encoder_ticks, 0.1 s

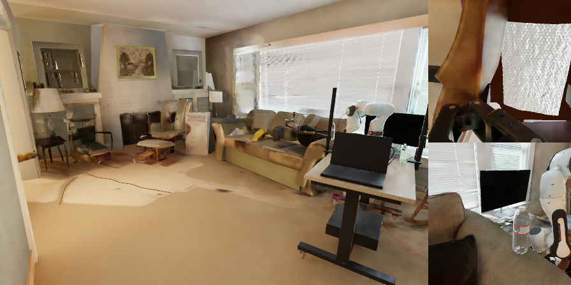R joints 40 84 -1 -109 10 173 124, 250 189 -189, -26 -20 -95, 97 -7 -25, 88. Camera -2720 -219 770, 77 60 -23, 61 -79 0
2504,3009,2039,813,2158,4019,3454,88

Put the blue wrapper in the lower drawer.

2496,2937,2046,738,2160,4018,3450,88
